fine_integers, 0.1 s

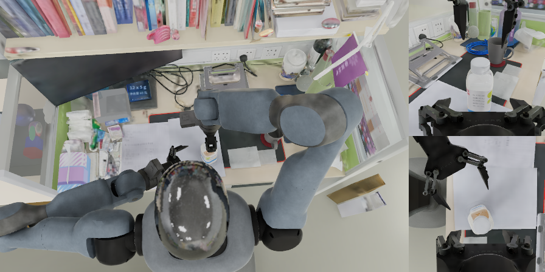R 319 -61 228, 0 0 -100, 100 4 0, 74. L 290 -6 143, 43 -73 -53, -86 -51 0, 103. Camera -49 -21 1299, 34 -2 -94, -8 -100 -1
31925,-6106,22805,21788,22588,14,7408,29047,-637,14257,20776,-11895,11490,10285

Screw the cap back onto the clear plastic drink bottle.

done
